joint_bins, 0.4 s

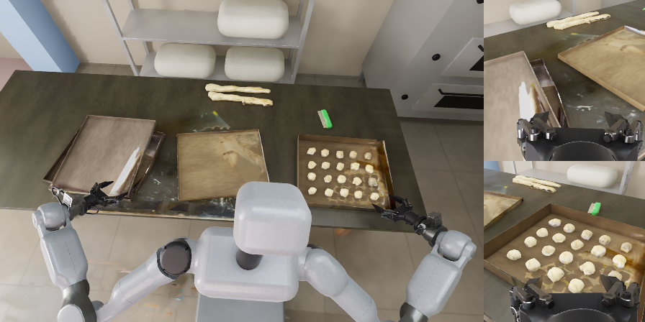R joints 55 -41 -65 95 37 -26 -79, 304 -570 171, 72 39 -58, 50 -87 3, 89. L joints 126 -37 -112 -95 -38 22 74, 296 567 165, 70 -40 -59, -51 -86 -3, 89. Camera -137 20 1231, 49 2 -87, 6 -100 1

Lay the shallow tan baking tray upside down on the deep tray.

124 128 122 144 139 130 145 255 128 128 128 128 128 128 128 255
